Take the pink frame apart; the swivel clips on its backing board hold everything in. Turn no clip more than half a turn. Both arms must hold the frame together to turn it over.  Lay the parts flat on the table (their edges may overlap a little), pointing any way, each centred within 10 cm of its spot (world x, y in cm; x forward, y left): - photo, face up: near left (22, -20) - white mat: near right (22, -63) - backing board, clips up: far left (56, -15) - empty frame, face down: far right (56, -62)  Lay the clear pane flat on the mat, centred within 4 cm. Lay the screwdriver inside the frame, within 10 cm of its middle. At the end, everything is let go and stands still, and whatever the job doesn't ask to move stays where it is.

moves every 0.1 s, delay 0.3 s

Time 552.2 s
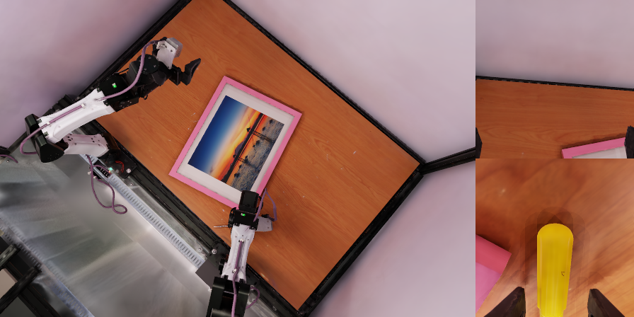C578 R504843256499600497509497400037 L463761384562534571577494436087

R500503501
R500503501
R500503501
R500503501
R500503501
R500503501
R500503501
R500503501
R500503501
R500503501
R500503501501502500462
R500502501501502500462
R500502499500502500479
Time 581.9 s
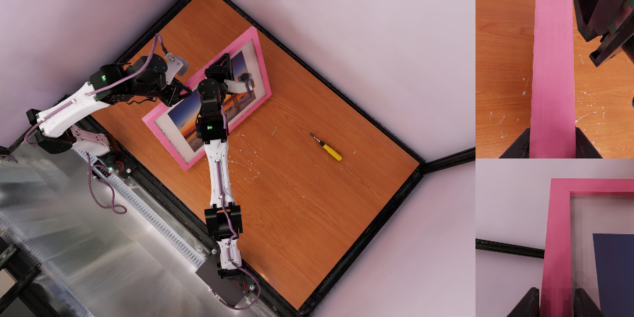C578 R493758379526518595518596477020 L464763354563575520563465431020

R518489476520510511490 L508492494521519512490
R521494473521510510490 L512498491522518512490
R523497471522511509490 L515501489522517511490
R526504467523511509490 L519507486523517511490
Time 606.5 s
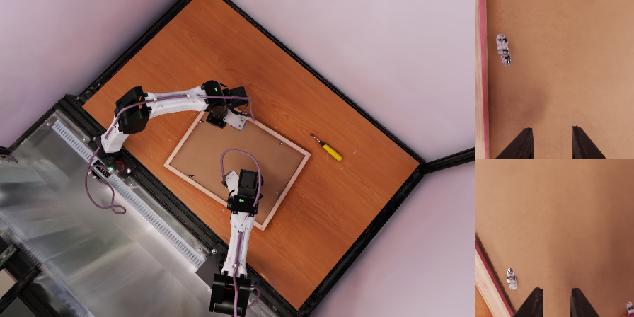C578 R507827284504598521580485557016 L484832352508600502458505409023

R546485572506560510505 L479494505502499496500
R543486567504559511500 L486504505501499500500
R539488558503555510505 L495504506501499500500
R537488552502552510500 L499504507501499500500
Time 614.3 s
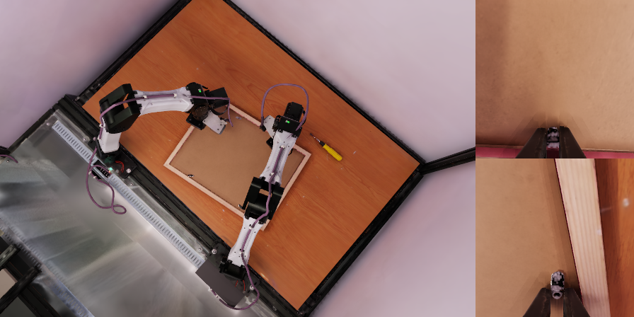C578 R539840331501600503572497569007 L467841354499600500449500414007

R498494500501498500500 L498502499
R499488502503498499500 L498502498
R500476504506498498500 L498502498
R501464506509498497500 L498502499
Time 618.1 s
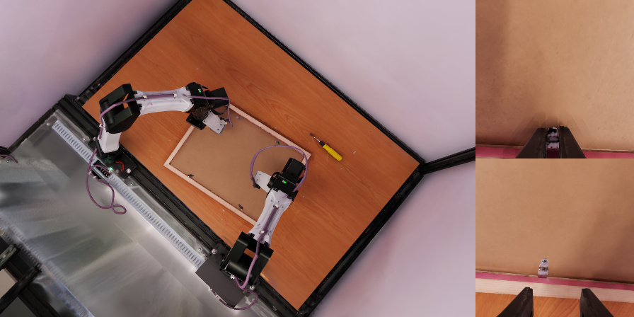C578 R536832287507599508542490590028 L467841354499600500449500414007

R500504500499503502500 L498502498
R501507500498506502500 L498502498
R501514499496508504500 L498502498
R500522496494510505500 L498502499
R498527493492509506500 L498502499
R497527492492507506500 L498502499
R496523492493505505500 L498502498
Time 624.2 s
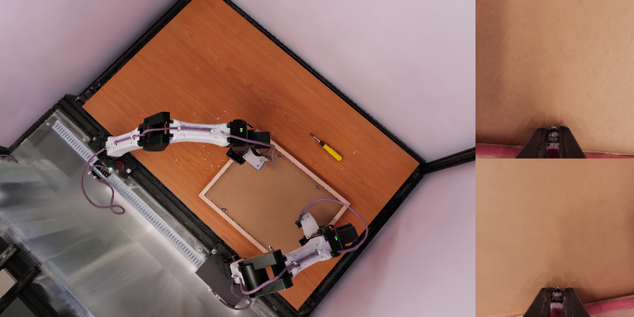C578 R564838244498600501586501551007 L505840320508599494442499418007

hold
hold
hold
hold
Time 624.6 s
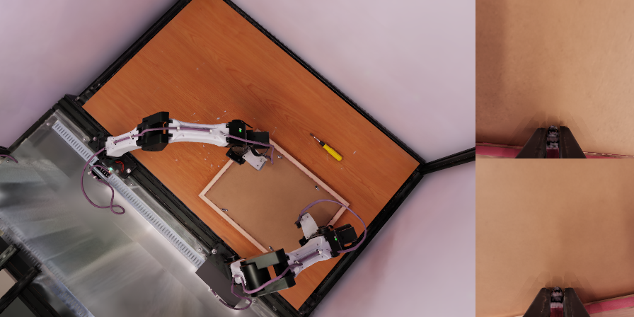C578 R564841243498600501586501551007 L505840320509599494443500418007

hold
hold
hold
hold
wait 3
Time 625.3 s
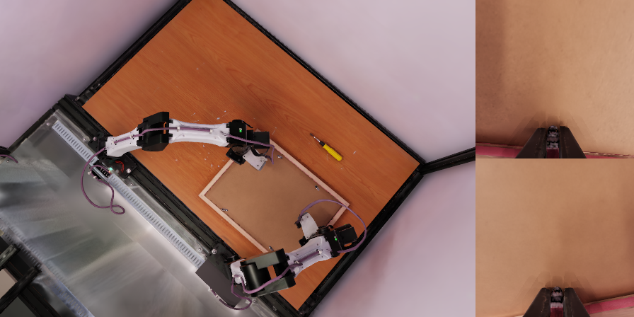C578 R564841243498600501586501551007 L505840320509599494443500418007

R500500501
hold
R501500501
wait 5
R500502501499507499494 L500502500499489497494
R499503500498514498494 L500505499497478495494
R498504500498532499494 L500505498498459495494
R497504498498548499494 L499505498498442496494
R496503498499565500494 L499505497498424498494
R496503499500576500494 L499505497497413499494
R495503499501580500494 L499505497497409499494
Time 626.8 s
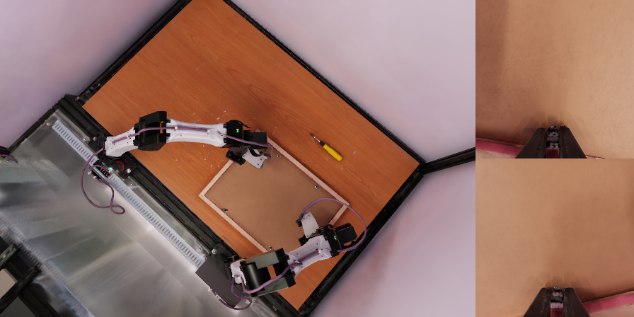C578 R564841244499600499591502541007 L505840320514599495454502411007

R495503499501578500494 L499506497497408498494
R495504499501564500494 L499505498498422499494
R495503500501552500494 L499505499499436499494
R496503499501534500494 L499505499500457499494
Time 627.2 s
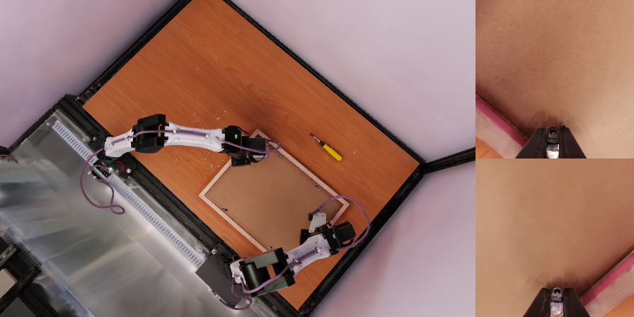C578 R564841244499600498598501480007 L505840320515599505518502402007

R496504499501521500494 L499505500500474499494
R496499499501511499494 L499501500501486499494
R496494499502506498494 L499496500501492500494
R496482499504504497494 L499484499501495500494
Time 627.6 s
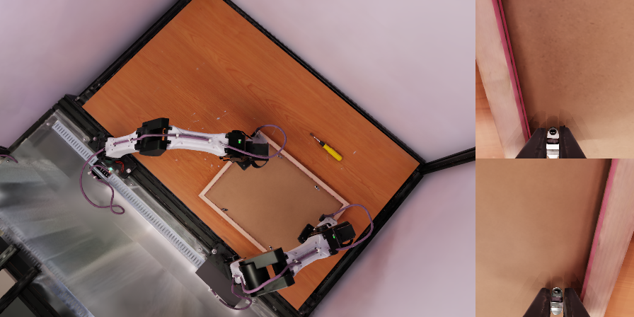C578 R563841244499600498579500439007 L506840320511599511567501426007

R496470499507503495494 L499472499501497500494
R498457501509503492494 L498458500
R498446505512502490494 L497447502
R494447519513501490494 L490446514502499500494
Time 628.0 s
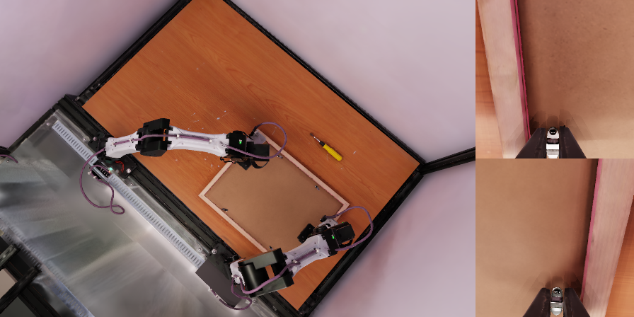C578 R563840243500600499575500434007 L506840320510599512573501432007

R491451533514500490494 L482452523502499500494
R487465553513500491494 L472467540
R481473571513499492494 L465472555503501500494
R477479581513501493494 L463474567504503497494
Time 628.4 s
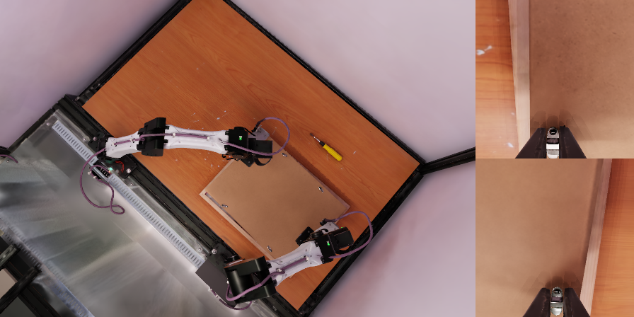C578 R561830242505600503573498432007 L509830322513598514574500433007

R479482583513504493494 L468475571505504494494
R483483583514507492494 L473477572506506492494
R487484583513508491494 L476479572507506492494
R490483586514509490494 L477480573507506492494
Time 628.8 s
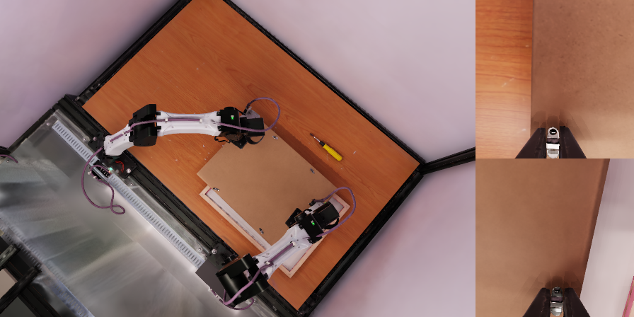C578 R553827260508599507578498437007 L499829339509598515577502437007

R491481587514509490494 L478478574508506491494
R491480588515509490494 L478476574508506491494
R491480588515508490494 L477476574509506491494
R491479588515508490494 L477475574509506491494
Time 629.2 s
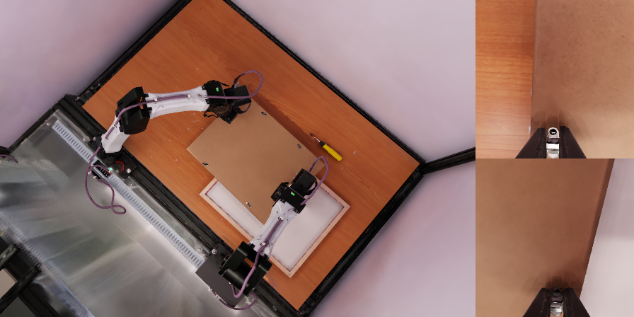C578 R542829282510599510579498438007 L490830362511598517577502437007

R491479586514508491494 L477475573509506492494
R491478585514508491494 L478475572509506492494
R490479583513508491494 L480476571509507492494
R489479580512507491494 L484478571509507492494
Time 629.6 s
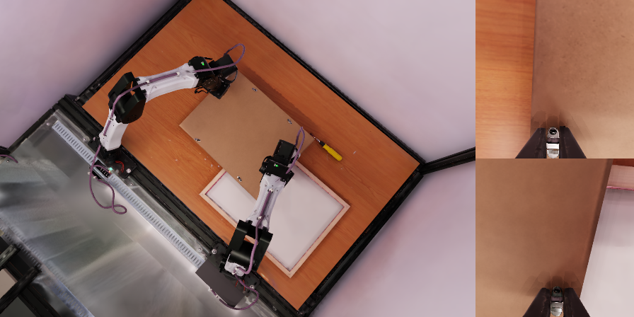C578 R534831306515598515578498438007 L481831386515597520578501437007

R489480577511507491494 L487482571508507492494
R488483572509506492494 L488486569508507492494
R486486569508506493494 L489487568508507492494
R488492557507505495494 L492491558508506494494
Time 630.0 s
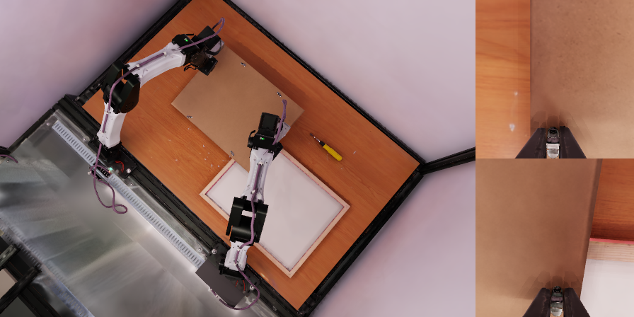C578 R527831331519596522577499436007 L471830408518595525578501437007

R490498547506505496494 L496494549507506495494
R495505531504505498494 L501499534506506496494
R497509523503504499494 L504501526506506497494
R498512518502504500494 L505503521505505497494
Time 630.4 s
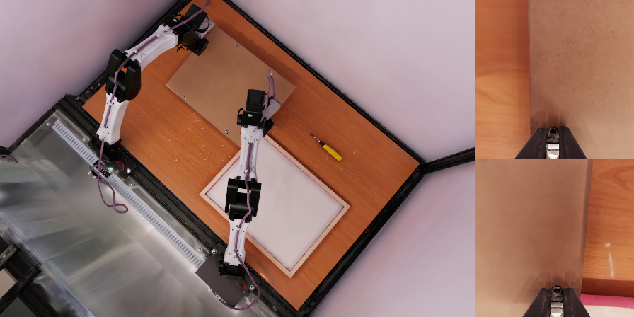C578 R522833352524593526576498436007 L464834428521594525577499437007

R498509517502503500494 L506505521505503497494
R498503516503502499494 L507501520505502496494
R498499513503502498494 L508496518506502495494
R498499508 L508496513505502496494
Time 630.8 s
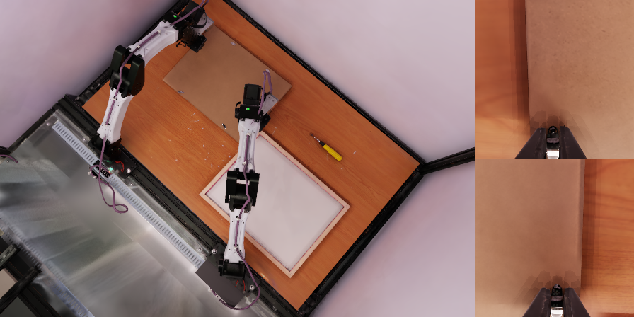C578 R520841358523594524575498434007 L462842433520595523575500434007

R498499506 L507496511505502496494
R498499505 L507496509504502497494
R499499504 L507496508504502497494
R499499504 L507496508504502497494
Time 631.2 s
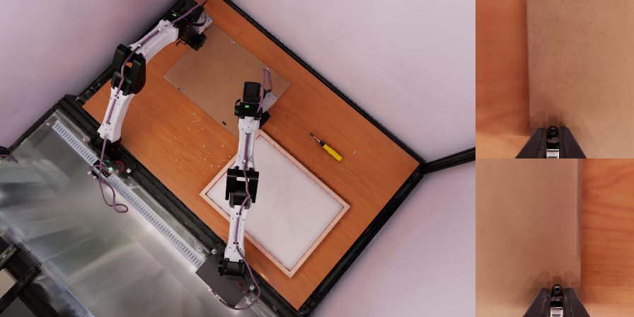C578 R520842360524594525574499433007 L462843436521595524575500434007

R498499504 L507496508504502497494
R499499504 L507496508504502497494
R499499503 L506496506503502498494
L505496504502501498494
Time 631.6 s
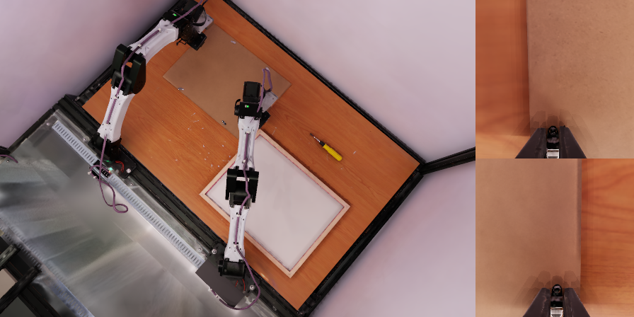C578 R520842361524594525574499432007 L462843436521595525575500434007

L504496502
L503497501
L503497501
L503497501
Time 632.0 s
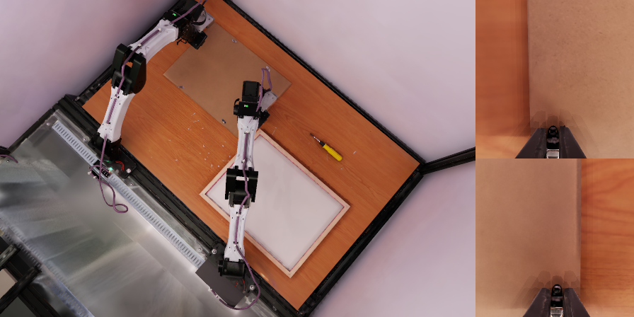C578 R520842361525593526573499431007 L463843438523594526574500433007

L503497501
L502497501
L502497501
L501497501
L501497500
L501497500
L501497500
L501497500
L500497500
L501497500
L500497500
L501497500
L500498500
R500499499500499500514 L500497500501500500514
L500497500
R499499499500499501512 L500497500500500500513
L496499496
R501493499502501502500 L495494495499500501500
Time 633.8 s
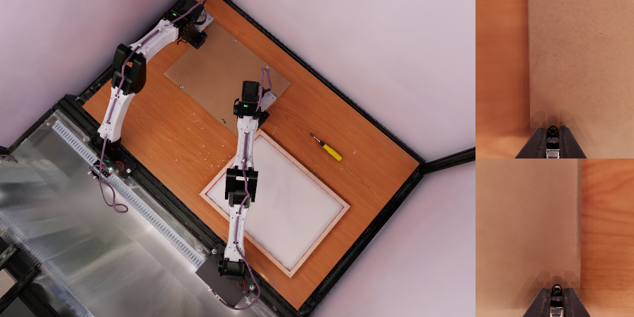C578 R520842362526593526574498432019 L464842439525593528574500433019

R501487500503501502500 L496488495
R501471501506501501500 L497472496503500499500
R501455503509501501500 L498457498505500497500
R501439504512501501500 L498440499508500495500
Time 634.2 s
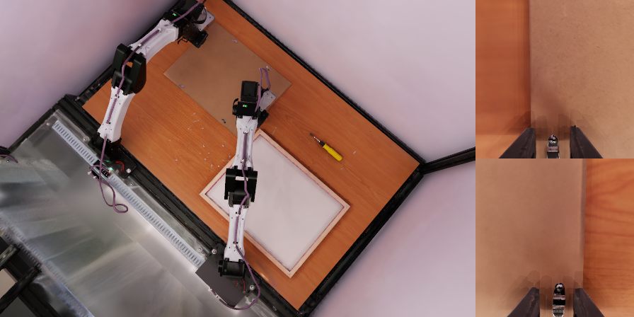C578 R520842362526593526574498433020 L465842440526592529574500433020

R502423507516501500500 L499429501511500494500
R505417503517500500500 L501429490511499494500
R507420498517499500500 L503436480510497495500
R513436485515497500500 L506456457508495497506
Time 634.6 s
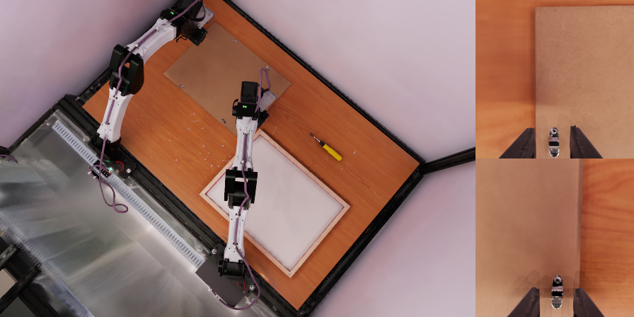C578 R519838361526592528574499433020 L465834440528590533574501433020

R517450477513496500500 L514471439507493499506
R526463466512494500505 L518483425507492499508
R534466464514494499505 L520486424508490498500
R537468458515492498506 L517486427510489496507
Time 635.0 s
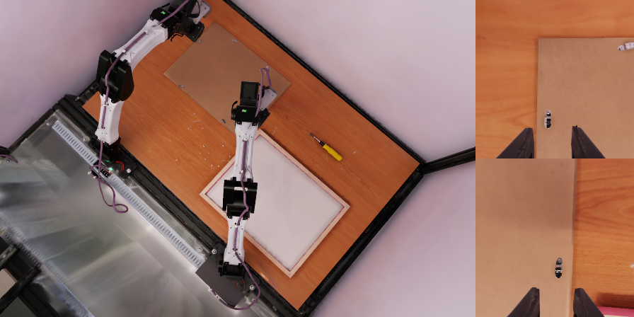C578 R519823358525590537576505436020 L466818433533586540575502434024

R537467456516491497500 L514486430511487495505
R538466451518490496505 L513486430511488493507
R539467448518490494500 L514487430511489491505
R541470444518491492505 L513488430511490489508
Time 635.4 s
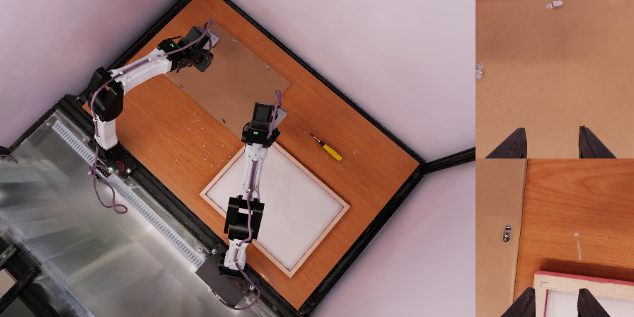C578 R527822339522590538579506440026 L474817405532585543575505434032

R541471444518492490500 L512489430511491488505
R541474443517493488505 L513489430510492487507
R541475441516494487500 L513489430510492485505
R541476439514496485505 L513489430509493483508
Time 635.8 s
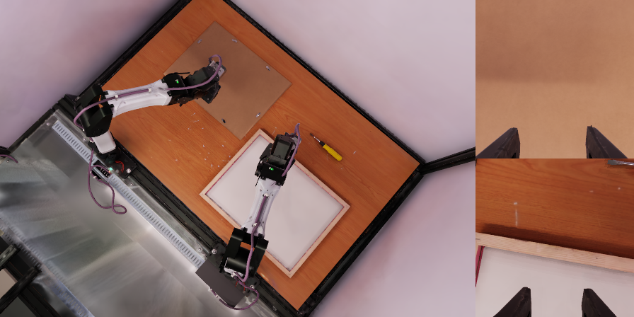C578 R540819314523585548583508445032 L481816375538579549576504435042

R541477438513498483500 L512490431508493482505
R540478436511500481506 L512489431507493480507
R540480435510501479500 L513488432505493479505
R541481434508503477506 L513492434504492478508
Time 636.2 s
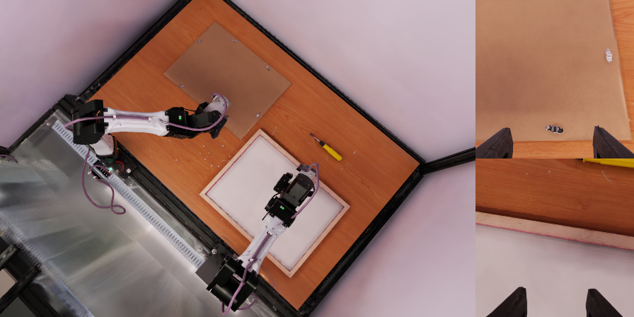C578 R551817293530579553583506445036 L487816351548572551573499432049

R542481434506504476500 L513498436503492480505
R540484437503504477505 L511515448504491486505
R539486439501503477500 L510523459505491490500
R530501455499501485500 L506530481507490496500
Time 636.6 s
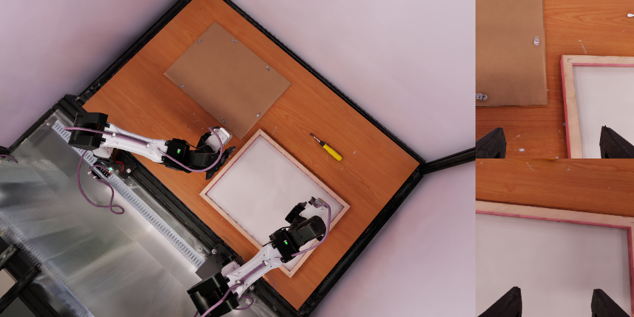C578 R563817268546571553578496437043 L493813324562561549569486429058

R522515468499499493500 L502536498509491501500
R513526487500496502500 L499530508509492503500
R506532497501496507500 L498522510508493503500
R505522501502497505500 L499508509507494500500
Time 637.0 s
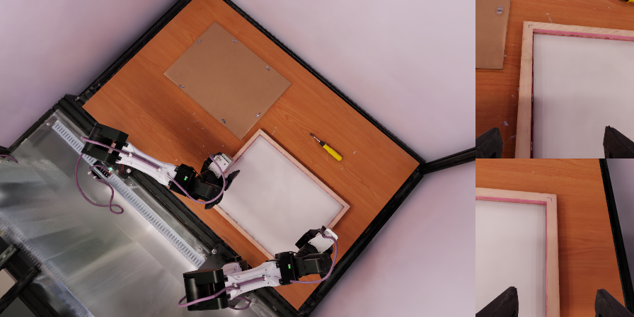C578 R573818247561565545569484430047 L495823308564557551570484430061

R505511503503498503500 L500499508506495498500
R506500503504498499500 L499496509506495498500
R506493502504499497500 L499496508506496498500
R507490502504499496500 L498497509506496498500
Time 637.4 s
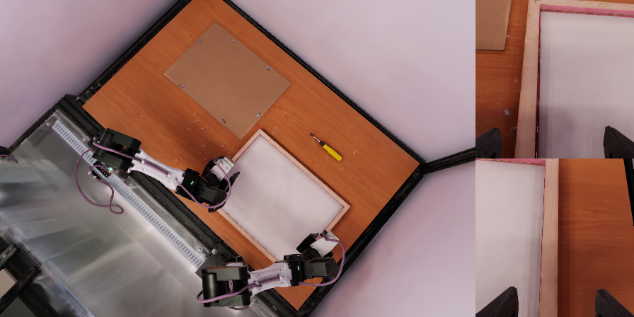C578 R573831244552573545573490432047 L495831308560559554572489431061

R507490502504500496500 L498497508506496498500
R507490502504500496500 L498498508506496499500
R507490502504500496500 L497500506505497500500
R506491501503500497500 L498500504503498500500
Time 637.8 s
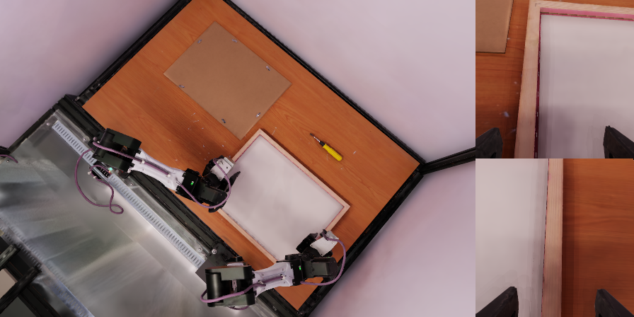C578 R573832245550574545573491433047 L495830309561558555572489432061

R504493500503500498500 L499500501
R503495501 L499499500
R503495501
R502496501
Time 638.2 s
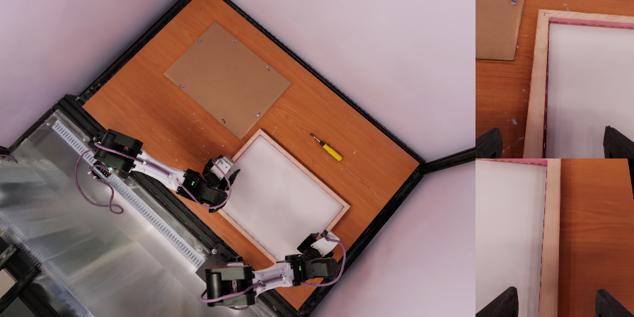C578 R574831245552572547573491433047 L495830310560554559574491434061

R502497500
R502497500
R502497500
R502498500
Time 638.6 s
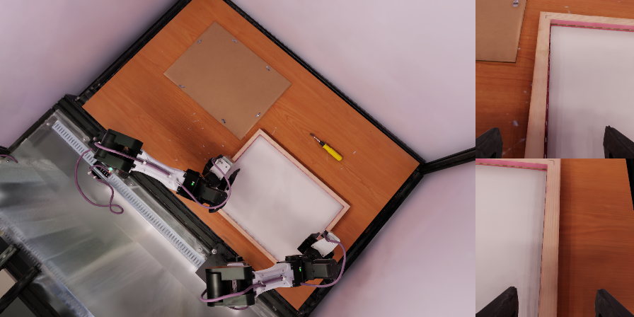C578 R574830245552570548574492433047 L495830311559554560575491434061

R502498500
R502498500
R502498500
R501498500
hold
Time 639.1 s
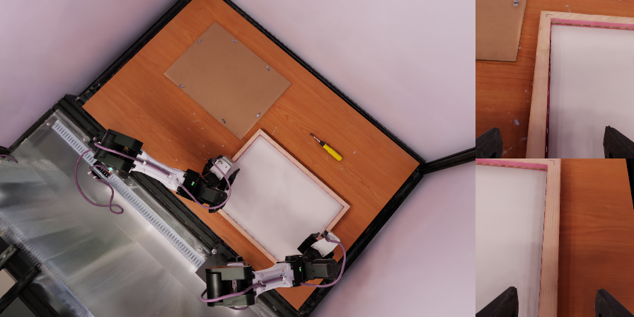C578 R575830245552570548574492433047 L495830311559554560574492434061

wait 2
R500503499499500501500 L501505498500500502500
R499507499499500503500 L501510497500500503500
R498514498499500505500 L500519497501500505500
R497523498499500508500 L497529498503500508500
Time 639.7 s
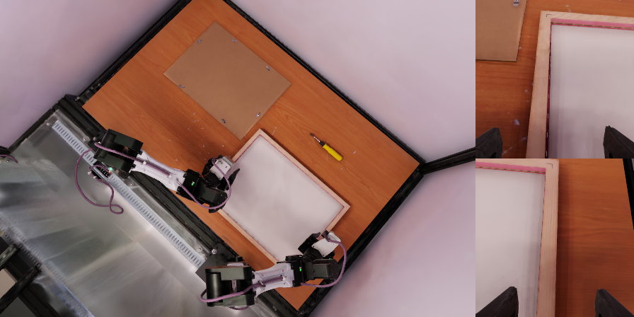C578 R575830245553570548573491433047 L495830311559554560575492434061

R494529497498500511500 L493534501504500509500
R493529497498500511500 L493532502503500509500
R494522497499500508500 L493526503503500507500
R494519497499500507500 L494523503502500506500
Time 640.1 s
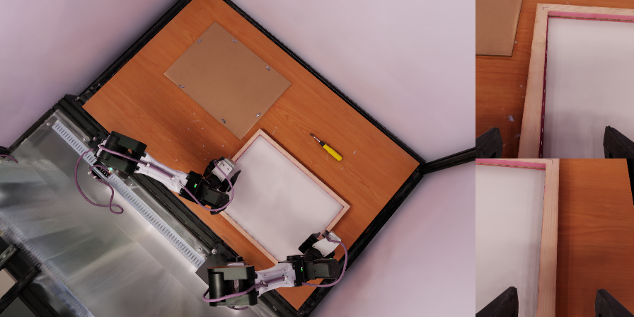C578 R575832245550572548574494433047 L495833310557555560575495434061

R495515498499500506500 L495517502502500505500
R496512498499500504500 L496513502501500503500
R496509498499499503500 L496512502501500503500
R497508498 L496512502501500503500
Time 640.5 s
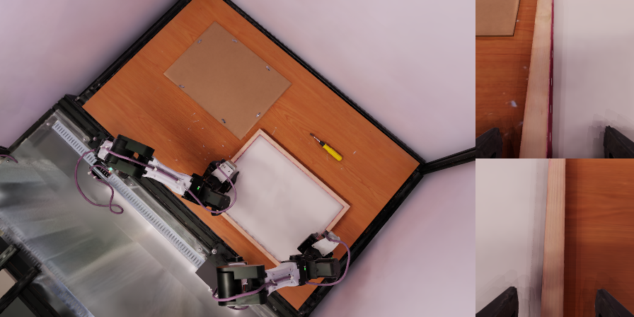C578 R574837245545575548574498433047 L494840310554557562575501434061

R497508498 L496512502501500504500
R497508498499500503500 L496512502501500503500
R497507499 L496512502501500504500
R497504499 L495512502501501504500
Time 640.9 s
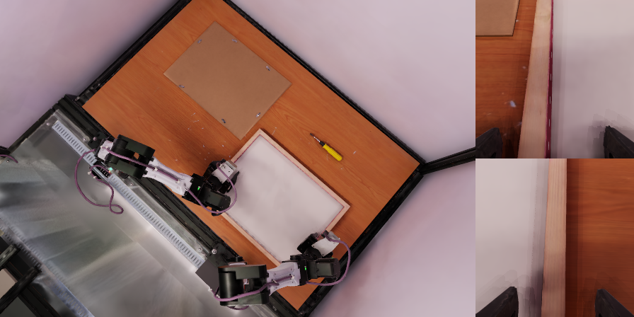C578 R574838245544576548574499433047 L494840310554557562575501434061

R498502499 L494511502500501504500
R498501499 L494511502500501505500
R498501499 L494511502500501505500
R498501499 L494510502500501505500
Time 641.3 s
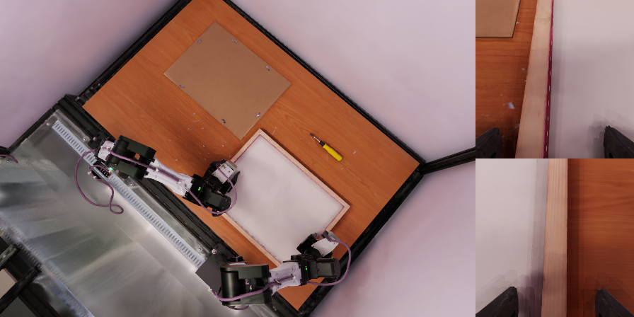C578 R573840245543577547574500432047 L495840310554555563576500434061

L494510501500501505500
L494510501500501505500
L494510501500501505500
L494510501500501505500
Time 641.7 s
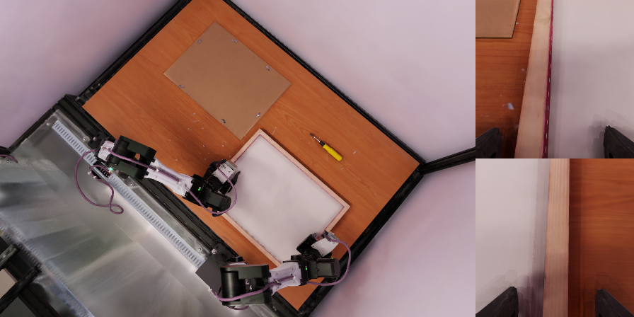C578 R573840245542577547574500433047 L495840310555555563576500435061

L494509501500501505500
L494509501500501505500
L494509501500501505500
L494509501500501505500
L494509501500501504500
L495509501499501504500
L493509502500501504486
L491509503500501505486
L489508504500501505475
L487507507501501506484
